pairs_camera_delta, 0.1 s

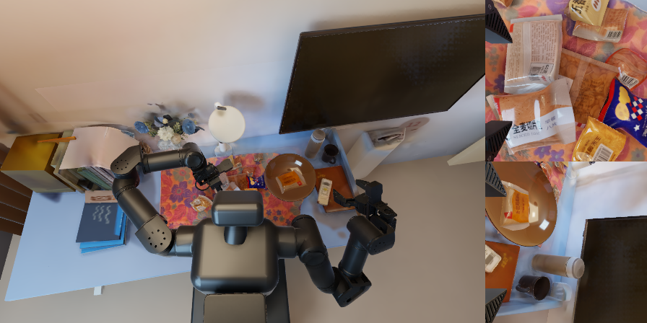R 434 101 1085, -29 -40 87, 93 -34 15, 108. L -123 135 1292, 9 36 93, 49 80 -35, 96. Camera 1282, -1 -47 -88

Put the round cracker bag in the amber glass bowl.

L: position x=-77 y=+45 z=-18 rotation rx=-5.6 ry=-5.9 rz=-1.9 grip=+1
